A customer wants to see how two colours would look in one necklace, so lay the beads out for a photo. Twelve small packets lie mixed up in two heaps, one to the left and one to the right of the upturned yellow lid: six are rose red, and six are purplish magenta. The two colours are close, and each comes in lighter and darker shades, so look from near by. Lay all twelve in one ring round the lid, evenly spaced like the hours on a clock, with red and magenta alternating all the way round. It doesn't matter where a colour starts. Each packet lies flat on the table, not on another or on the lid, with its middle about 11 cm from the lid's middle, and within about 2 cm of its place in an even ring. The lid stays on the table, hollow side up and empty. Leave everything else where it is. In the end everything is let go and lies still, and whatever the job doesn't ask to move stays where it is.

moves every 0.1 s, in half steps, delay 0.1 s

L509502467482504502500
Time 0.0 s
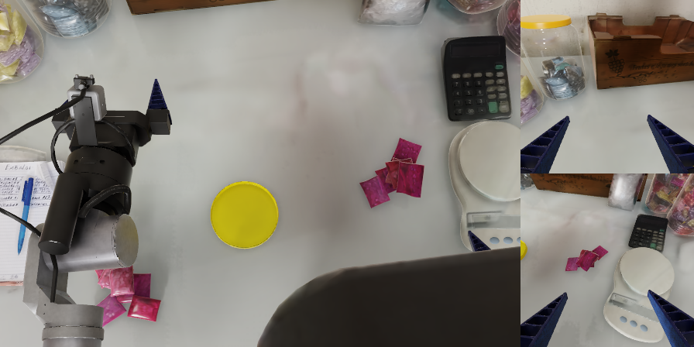C573 R585690292470559575593499537104e624605190 L447693349505528596600496496104e447656216

L521506432466508503500
L525500406455510504500
L529500390447512507500e459490468
L533496387445514509500e439486488
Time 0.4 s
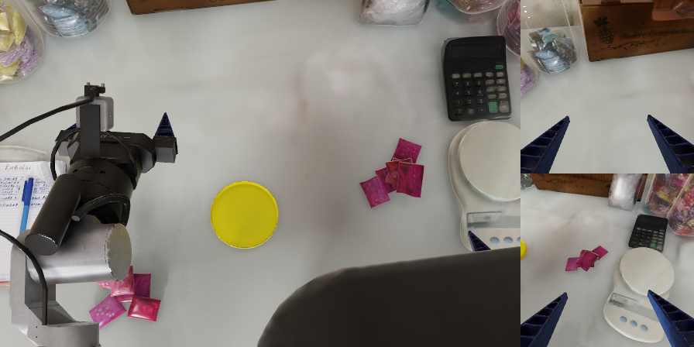C573 R585690292470559575593499537104e624605190 L452696331509559580600496491104e446655211

L537498387445518511500
L539498389447516511500
L535498389447514513500
L529500406455512512500e469490547
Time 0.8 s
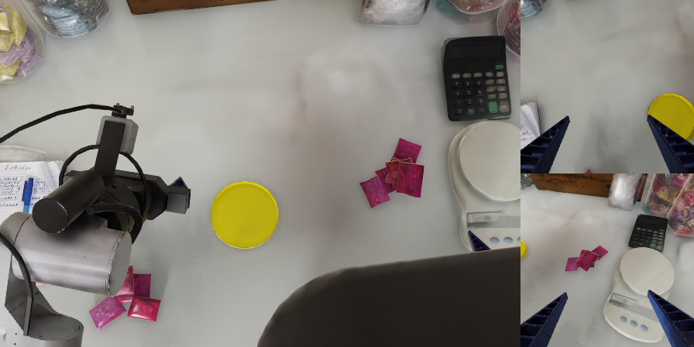C573 R585690292470559575593499537104e624605190 L459697306510587548598499481104e438653214

L525496426463512511500e465486547
L512498461481508508500
L507496493
hold
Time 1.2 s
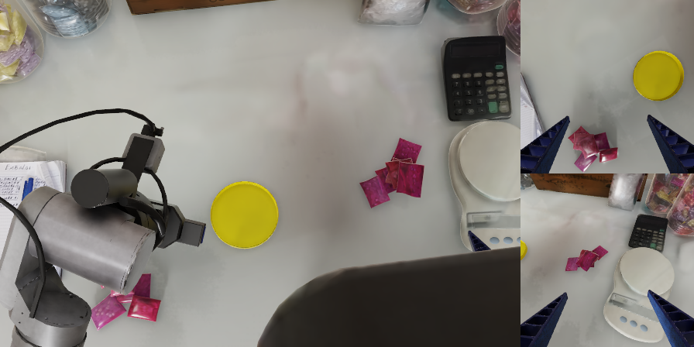C573 R585690292470559575593499537104e624605190 L462697297508594533597500476104e435652220

hold
hold
L479508470492518501460
L457516442484536504460
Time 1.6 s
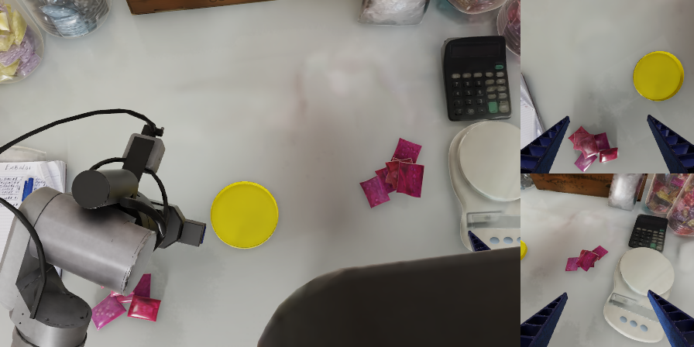C573 R585690292470559575593499537104e624605190 L461697294510595531595499470090e431650219

L435522422477546512470
L432524411475552514489e404442479
L428524407476552516500e400430476
L427524405478554520500
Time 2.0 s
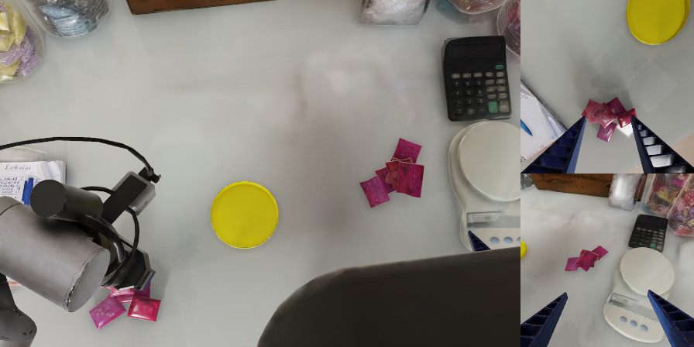C573 R585690292470559575593499537104e624605190 L448702277509599511578500438060e417642214

L444522416482548516500
L452518429487542515500e449444483
L476510462493522507500e464460497
L493504487496506502500
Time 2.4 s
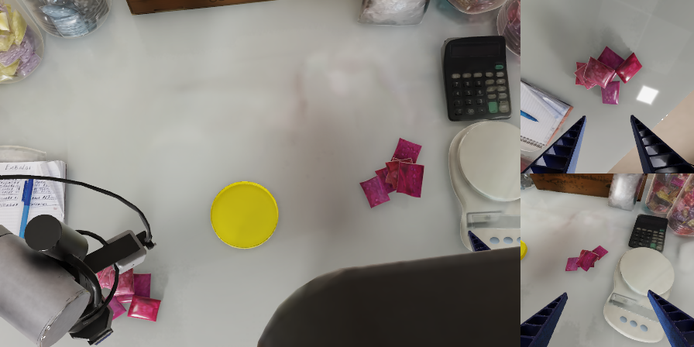C573 R585690292470559575593499537104e624605190 L438705263500600500558500419060e407633211

hold
hold
hold
hold
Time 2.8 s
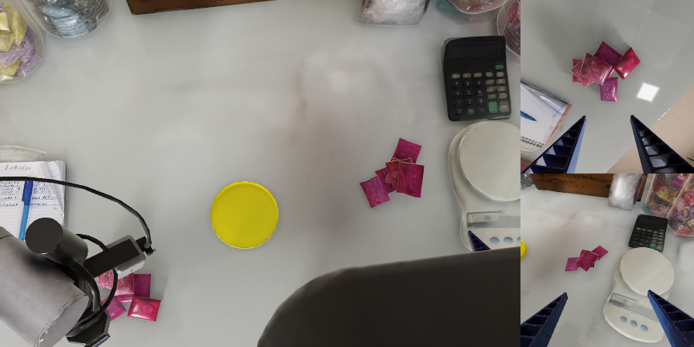C573 R585690292470559575593499537104e624605190 L438706264500600500558500419060e408633211

L507508511500466500491
L514518523500430500491
L517522532500418500495
L517522530500418500500e526524527
L517520530500418500500e517516528
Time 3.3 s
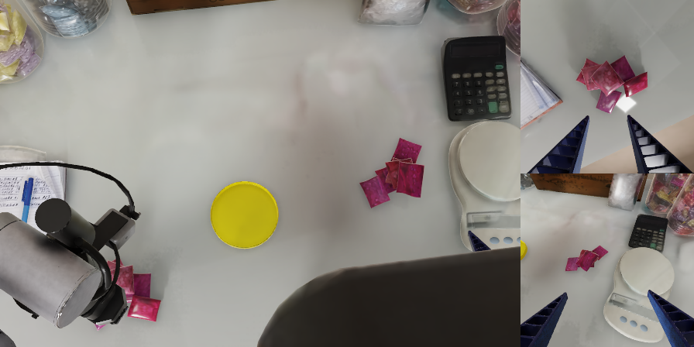C573 R585690292470559575593499537104e624605190 L442710268501600500593499463052e414640214

L515520530500418502500
L514530525500430500500
L512536521500444500500e521516512
L505538511500470500500e501500510
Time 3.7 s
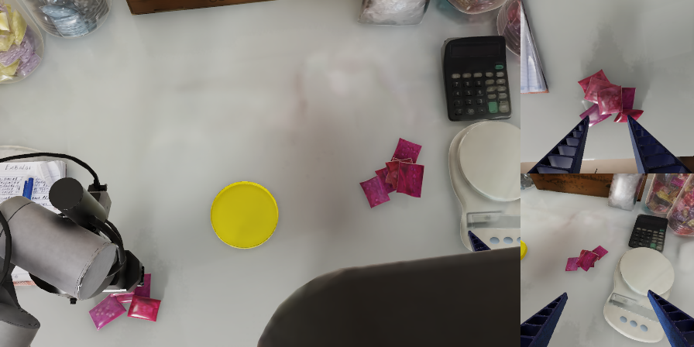C573 R585690292470559575593499537104e624605190 L444716273500600500599500514052e419644217

L500538504
L496524498500500500460
L500510500500500500460
L500504500500500500462
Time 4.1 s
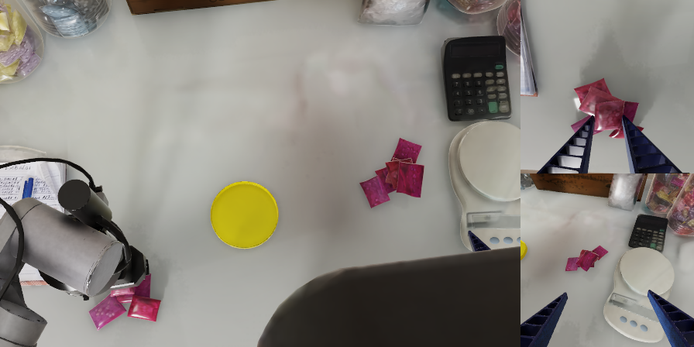C573 R585690292470559575593499537104e624605190 L444720274500600500599500516030e419643218

L500502500500500500471e485488509
L500498500500500500471e481484510
L498494500500500502471
L506466501
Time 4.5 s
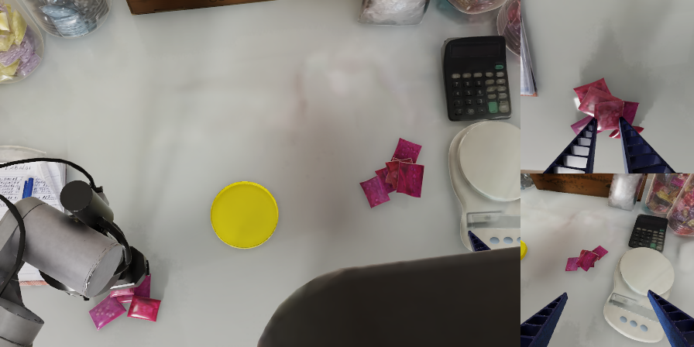C573 R585690292470559575593499537104e624605190 L445720274500600500599500516030e417642219

L512442501
L531444507502498498490e483482527
L550460507502496498490e490486537
L534480503
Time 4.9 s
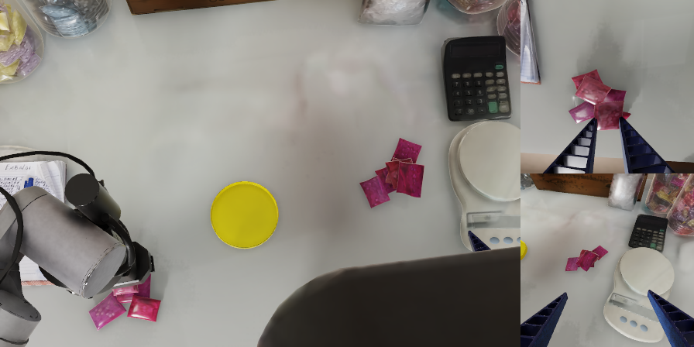C573 R585690292470559575593499537104e624605190 L450710274500600500598500519030e415640222

L512494501
hold
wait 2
L544504500500496500490
L588508500500494502490
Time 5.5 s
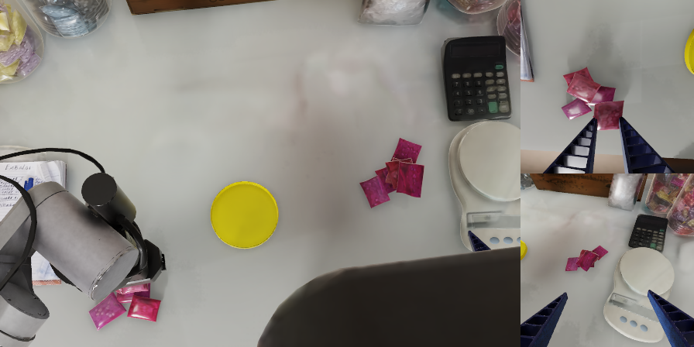C573 R585690292470559575593499537104e624605190 L454710274500600500598500520030e419642226

L629512500500496500490
L641516501500496498490e572524565
L647516500498494498490e578516570
L642516503500496502490
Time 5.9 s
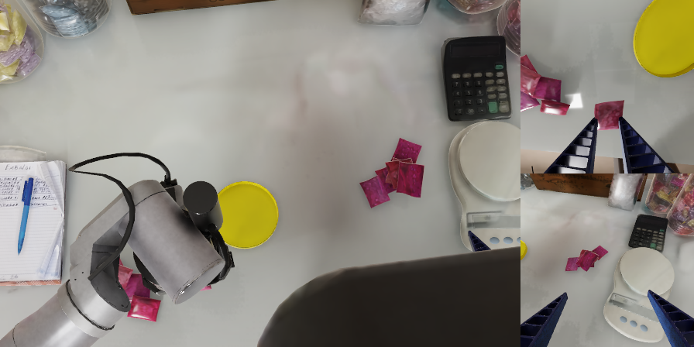C573 R585690292470559575593499537104e624605190 L482713275501600500597499525028e433648235

L614540501500496502490
L583562498500496500490
L536562497e520496522
L512548497e498488526
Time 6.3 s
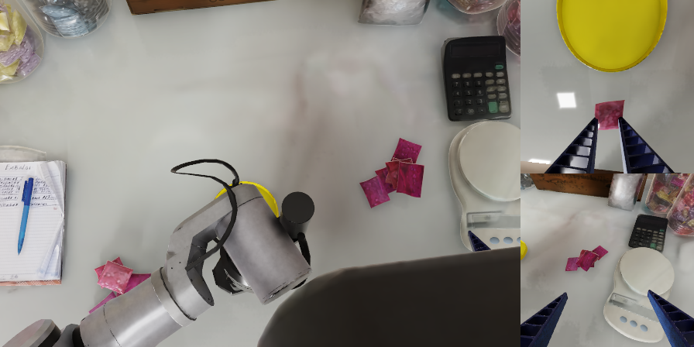C573 R585690292470559575593499537104e624605190 L502722274501600500596499528028e446650241

L491526505500500504514
L496512500498500502513
L500502500500500500511
hold
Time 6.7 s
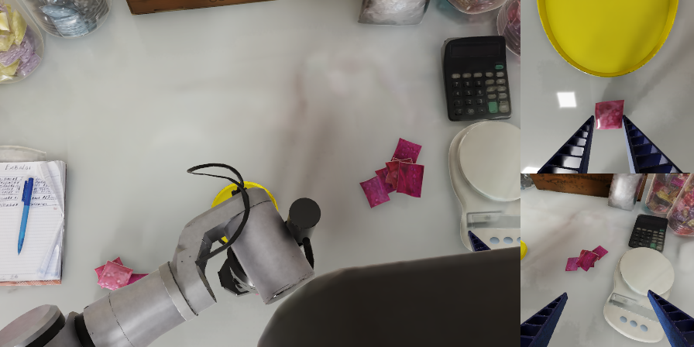C573 R585690292470559575593499537104e624605190 L500726275500600500596500528040e446649244

Le493496507
Le493496507
hold
hold
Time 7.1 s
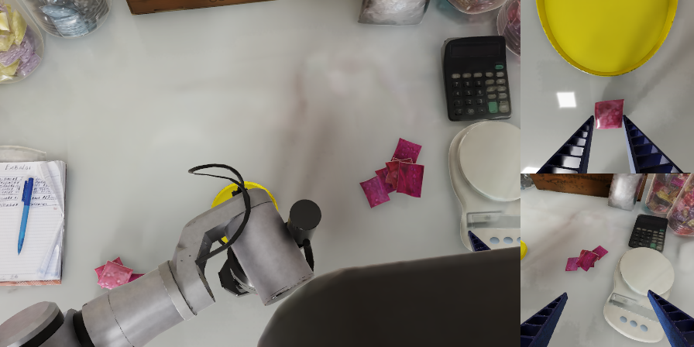C573 R585690292470559575593499537104e624605190 L500726275500600500596500528040e445648244

hold
hold
L496464500500504500520
L492428499500508500520
L448430501502522498512
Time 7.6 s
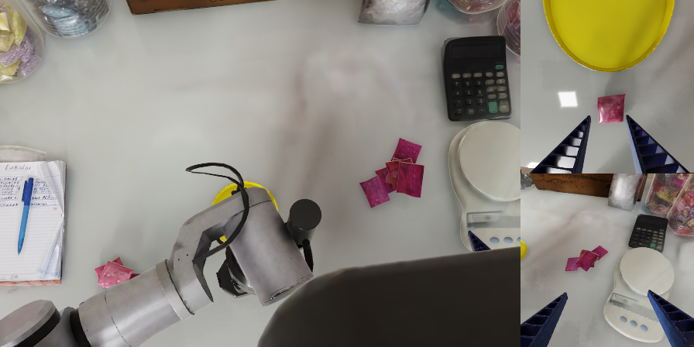C573 R585690292470559575593499537104e624605190 L499719274500600499597501525058e440646245

L404452499502532498500e395452510
L374474494500532502500e378440498
L376482494502536500500
L372488492500534500500
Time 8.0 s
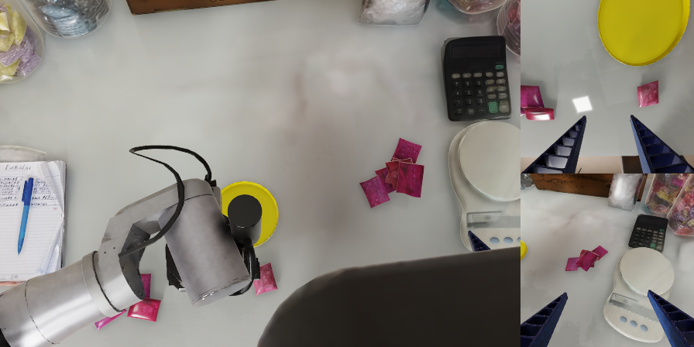C573 R585690292470559575593499537104e624605190 L477712273500600500600500500060e422636244

L372488490500532500500
L372488492500532500500
L370490490500534500500
L390490492502528500500
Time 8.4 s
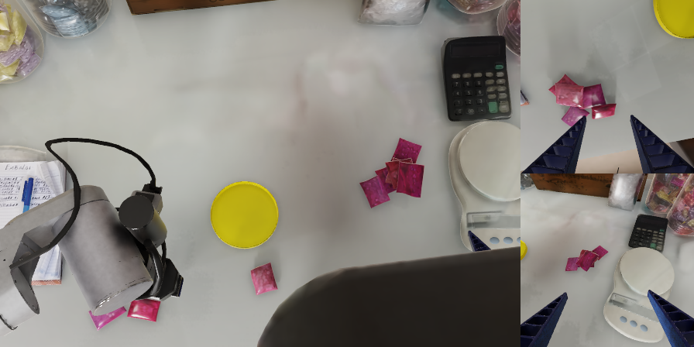C573 R585690292470559575593499537104e624605190 L450710272501600500597499474060e404623236

L410492491500520502500
L454496496500510500500
L484500500
hold
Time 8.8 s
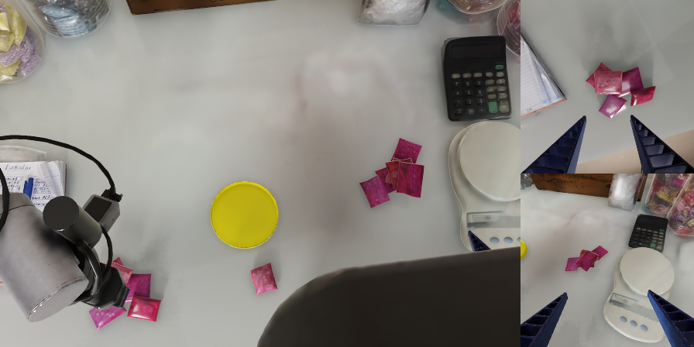C573 R585690292470559575593499537104e624605190 L439709271500600500594500465060e398614231

hold
hold
L506522517
L513544533
L513556531
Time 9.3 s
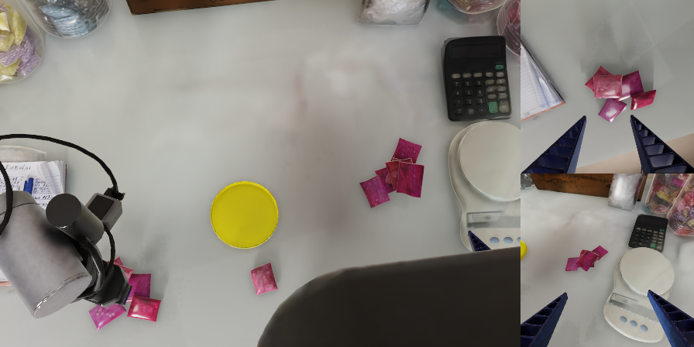C573 R585690292470559575593499537104e624605190 L441715275501600500594500465060e400618233

L506556521
L501546508
L500532504
L498518500498502502460
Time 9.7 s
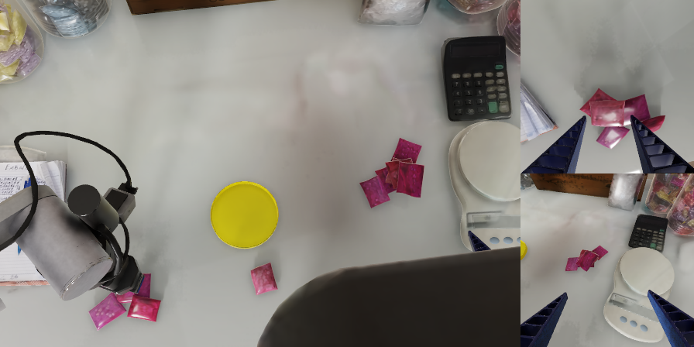C573 R585690292470559575593499537104e624605190 L442722277500600501594500466060e404623235

L498510498498502500460
L500504500500500500460
L500502500500500500460
L500498500500500500460
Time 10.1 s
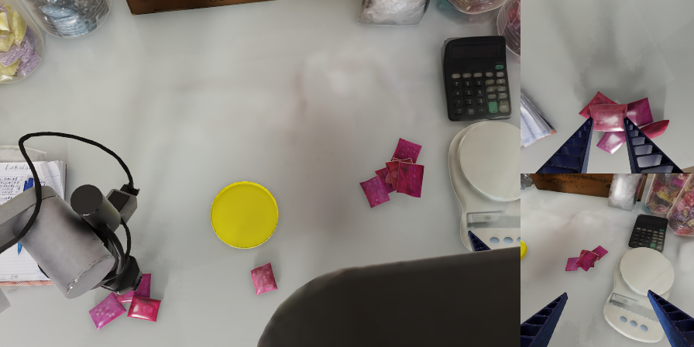C573 R585690292470559575593499537104e624605190 L441723277500600500594500465040e404624235

L500494498500500500460
L504466504
L505442509
L519444532502496500490
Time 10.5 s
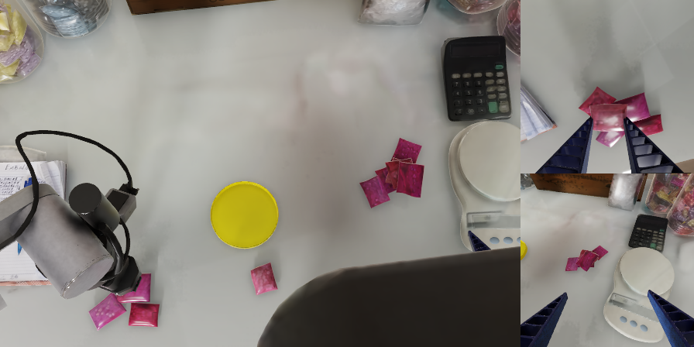C573 R585690292470559575593499537104e624605190 L442718277500600499594499465040e404622236

L532458545
L525478533
L505492513
hold
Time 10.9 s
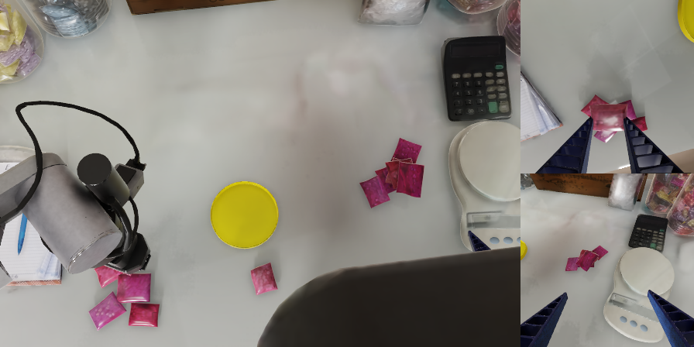C573 R585690292470559575593499537104e624605190 L446712282501600500594500466040e406622241

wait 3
L523506534500494502490
L548512567500492500490
L575514600502492498490
L576518610500490500490
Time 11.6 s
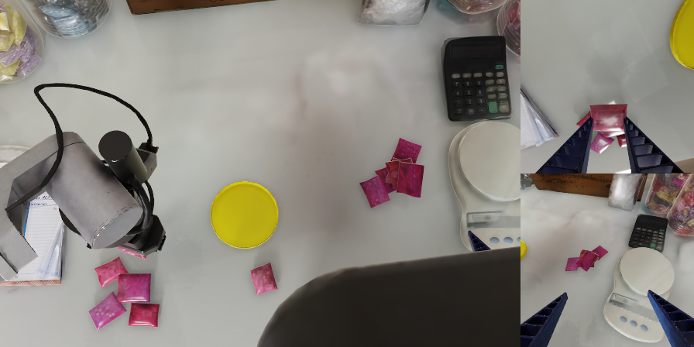C573 R585690292470559575593499537104e624605190 L454715294501600500596499471040e415626249

L567534595500492500490
L549550575500492502490
L523550536500494502490
L507540513
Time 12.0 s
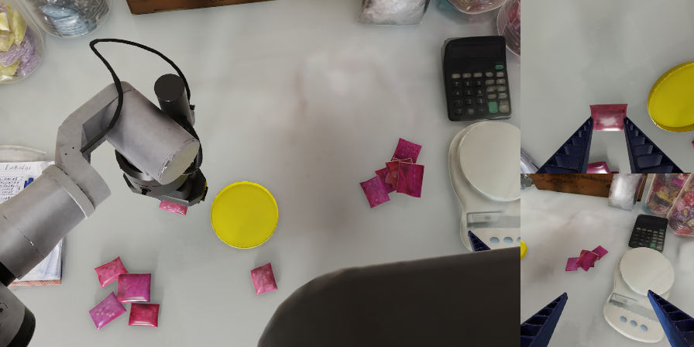C573 R585690292470559575593499537104e624605190 L466722309501600500597499476040e430630260

L496526500500500502514
L502512498500500500513
L500504502500500500511
hold
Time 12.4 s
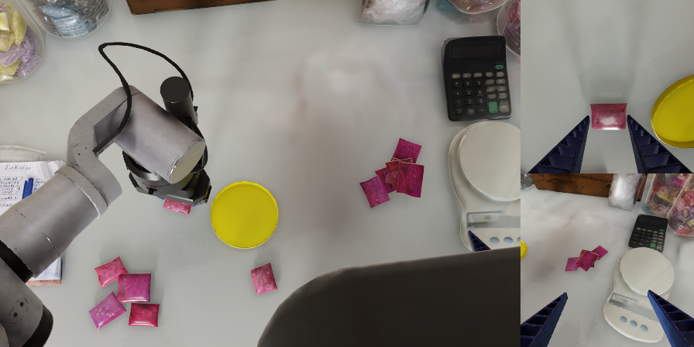C573 R585690292470559575593499537104e624605190 L465726309500600500597500477052e433632261

hold
L504498500
L504498500
hold
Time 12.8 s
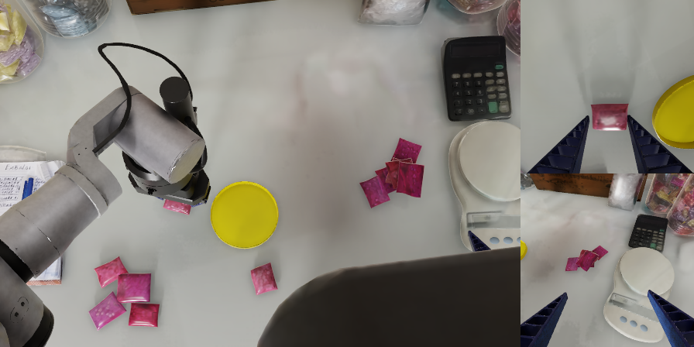C573 R585690292470559575593499537104e624605190 L465726309500600500597500476052e432631261

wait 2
L496460496500508500508
L493422489500514500508
L469430449502530500505
L447458405502542498500
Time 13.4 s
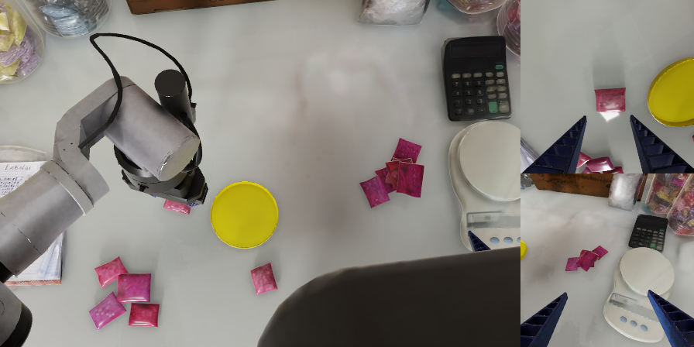C573 R585690292470559575593499537104e624605190 L463715305500600501594500466059e424627257

L430482373498546500500
L434486375498548500500
L434490375498548500500
L434490375498546500500
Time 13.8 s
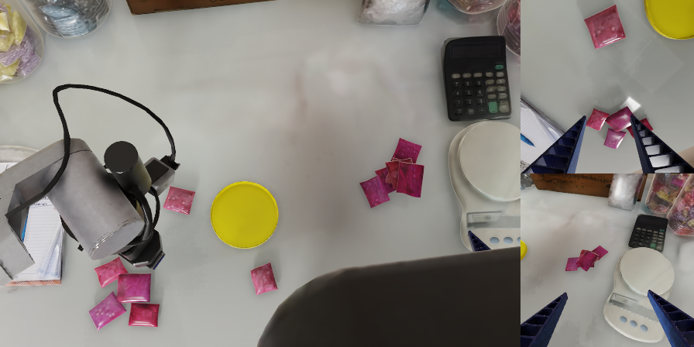C573 R585690292470559575593499537104e624605190 L448711281500600500577500436059e405619242

L442490390498538500500
L453490407498532500500e457448428
L477496450500518500500e480474458
L496500482
